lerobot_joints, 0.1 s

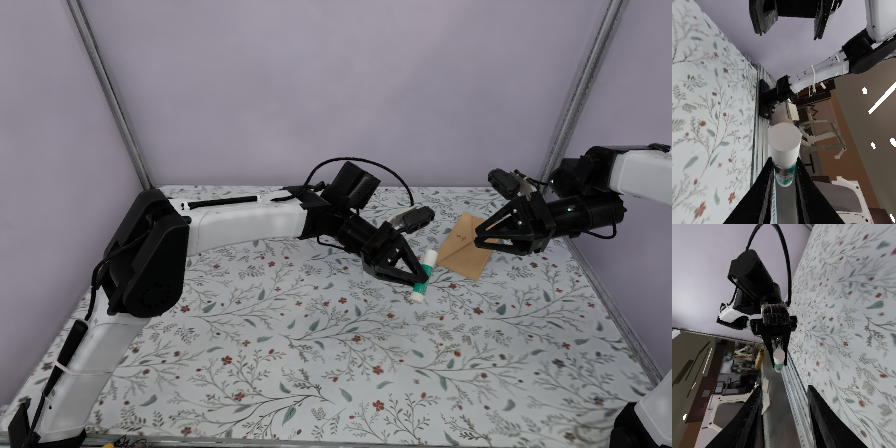R joints 0 96 75 -74 -73 -27, 284 -231 232, -4 96 -29, 39 -25 -89, 44. L joints -49 137 115 -22 74 -26, 230 -123 192, -60 -77 -20, -41 9 91, 18. Camera -175 -7 646, 76 2 -65, 2 -100 -2
{"right_j1.pos": 0.5, "right_j2.pos": 96.4, "right_j3.pos": 75.2, "right_j4.pos": -73.9, "right_j5.pos": -72.9, "right_j6.pos": -26.8, "right_grip.pos": 49, "left_j1.pos": -49.2, "left_j2.pos": 136.8, "left_j3.pos": 115.5, "left_j4.pos": -22.1, "left_j5.pos": 73.9, "left_j6.pos": -26.4, "left_grip.pos": 20}

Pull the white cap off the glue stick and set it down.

{"right_j1.pos": 3.5, "right_j2.pos": 97.3, "right_j3.pos": 75.8, "right_j4.pos": -78.8, "right_j5.pos": -75.8, "right_j6.pos": -31.0, "right_grip.pos": 50, "left_j1.pos": -49.2, "left_j2.pos": 136.0, "left_j3.pos": 115.9, "left_j4.pos": -22.8, "left_j5.pos": 74.0, "left_j6.pos": -26.1, "left_grip.pos": 0}
